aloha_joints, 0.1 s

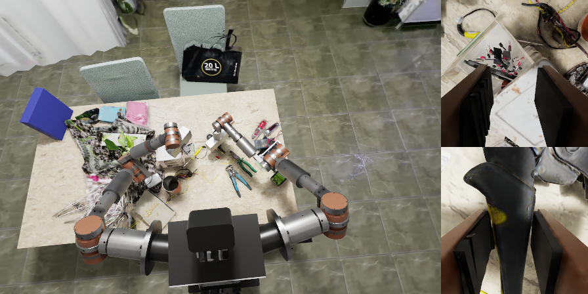R joints -42 101 67 -46 12 93 -1, 486 -44 39, 0 0 -100, 62 -79 0, 25. L joints -138 -88 144 -102 -47 121 46, 421 147 226, 0 -1 -100, -76 65 0, 27. Camera 19 -28 1348, 33 -2 -94, -9 -100 -1
[-2.405, -1.544, 2.510, -1.772, -0.817, 2.117, 0.799, 0.37, -0.736, 1.762, 1.166, -0.804, 0.202, 1.628, -0.026, 0.35]

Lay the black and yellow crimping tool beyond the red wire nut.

[-2.413, -1.549, 2.510, -1.765, -0.815, 2.116, 0.798, 0.38, -0.745, 1.766, 1.161, -0.774, 0.199, 1.590, -0.034, 0.11]
